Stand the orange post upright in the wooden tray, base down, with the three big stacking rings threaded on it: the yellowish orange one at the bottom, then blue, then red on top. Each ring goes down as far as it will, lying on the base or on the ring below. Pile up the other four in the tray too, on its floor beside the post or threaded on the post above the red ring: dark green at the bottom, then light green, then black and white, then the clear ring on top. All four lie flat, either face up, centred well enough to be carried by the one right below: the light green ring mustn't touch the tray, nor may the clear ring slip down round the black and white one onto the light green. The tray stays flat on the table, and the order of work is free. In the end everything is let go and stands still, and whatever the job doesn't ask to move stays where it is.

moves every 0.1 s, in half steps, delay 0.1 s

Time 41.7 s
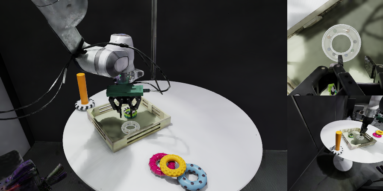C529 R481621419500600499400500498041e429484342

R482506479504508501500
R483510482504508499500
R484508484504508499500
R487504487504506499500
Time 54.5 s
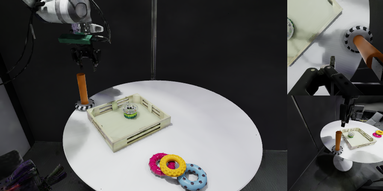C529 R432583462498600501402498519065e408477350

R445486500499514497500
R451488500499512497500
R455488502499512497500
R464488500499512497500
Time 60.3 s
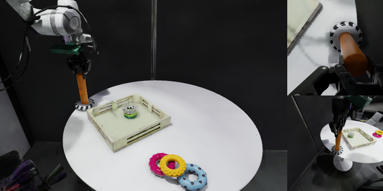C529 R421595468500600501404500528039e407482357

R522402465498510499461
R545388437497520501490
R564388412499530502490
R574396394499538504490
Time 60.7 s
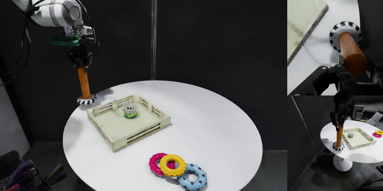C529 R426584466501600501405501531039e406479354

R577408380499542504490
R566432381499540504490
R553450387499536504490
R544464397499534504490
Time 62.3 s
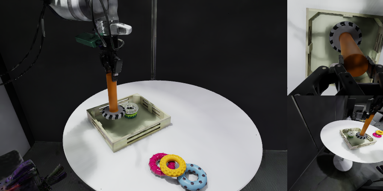C529 R469578422500600497437502578039e406467332

R519534456506524502490
R512534466506522502490
R507534475506520502490
R505536479506520502490
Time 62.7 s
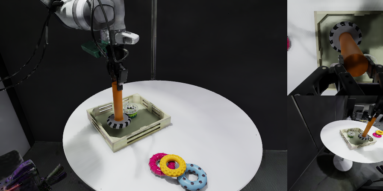C529 R475584415500600498445502583039e407467331

R502536482506516502490
R501534485506512502490
R498528489506510502490
R494522492506508502490
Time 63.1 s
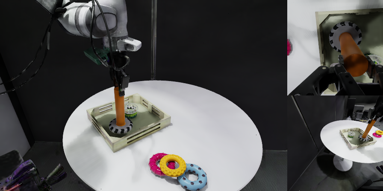C529 R477588412500600498448502585039e409468332

R494520494506508502490
R491520495504508501490
R491522495504508501490
R494520494504508499490
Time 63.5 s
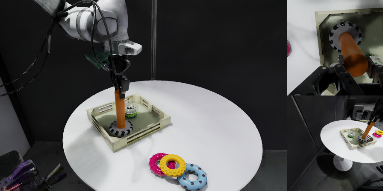C529 R477591412500600498448502586039e410468332

R494514494504508499490
R494510494504508499490
R492504493504508499490
R492502493504506499490
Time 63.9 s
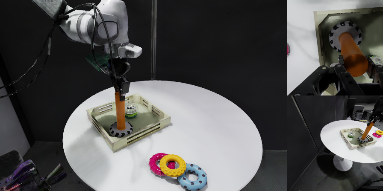C529 R477593412500600498449501586039e411469333

R492502493504506501490
R492502493504506501490
R492500493504506501490
R491498495
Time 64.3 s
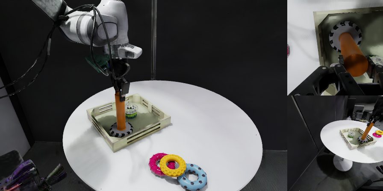C529 R477594412500600499450501586039e411469333

R491496495
R492496497
R494496500
R496496501
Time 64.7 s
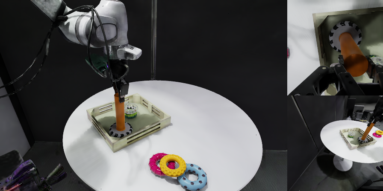C529 R476594411500600500451500587039e410468332

R499496502
hold
hold
hold
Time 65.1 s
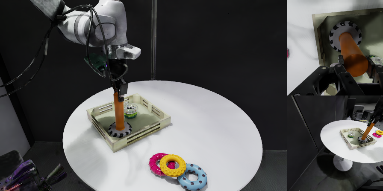C529 R476593411500600500451500587039e410468332

hold
R502500501500500500526
R502500501500500500526
R502500501500500500526
R502500501500500500520
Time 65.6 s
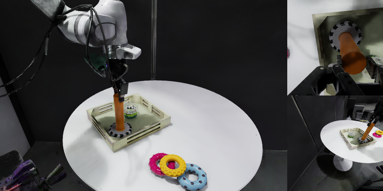C529 R476593411500600500451500587048e410468332

R500482500500500500512
R500464500
R505440491500500500477
R509424480501502503477
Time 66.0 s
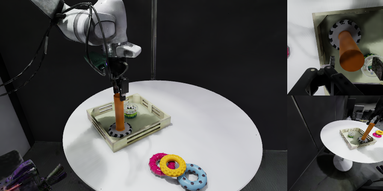C529 R476591412501600501452499588064e409467331

R524444455507506504479
R535470434514508507488
R537498428516508510500
R541518419518508508500
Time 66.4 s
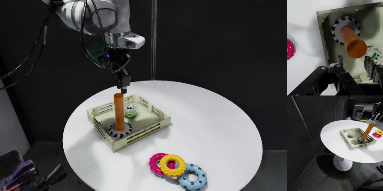C529 R480583407499600507457494590041e406465326

R542526419520508505500
R544528420521508505500
R532522437516504503500
R534520438516504501500
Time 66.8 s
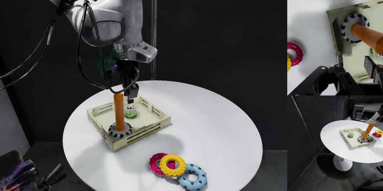C529 R487586396496598517464483592041e406464322

R537518436518506502500
R541522429523508501500
R533518440516506501500
R537520436516506501500
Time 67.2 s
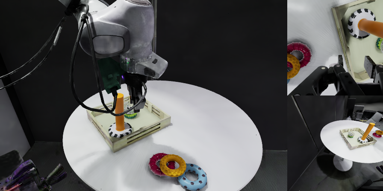C529 R493589386495596527470473592041e408464320

R538520437518506502500
R545524431521508501500
R538524443516504501500
R542532440516504501500
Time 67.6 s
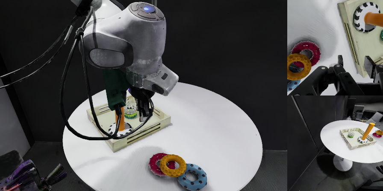C529 R499590376496593537477463590041e410464317

R543538443518506504500
R547544436521506505500
R538538450517504506500
R540542450519504506500
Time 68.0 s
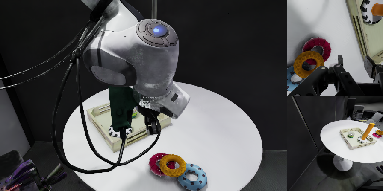C529 R504594366498589545483455588041e414465316

R545544454521504505500
R553550450523506506500
R546544459520502505500
R548550457520502505500
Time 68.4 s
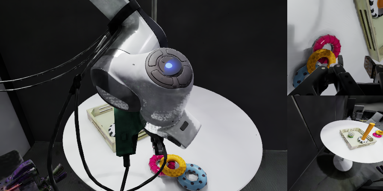C529 R509599358499585553490447584041e420468314

R551552456521504505500
R554556453523506506500
R548550459520504505500
R546548463518502502500
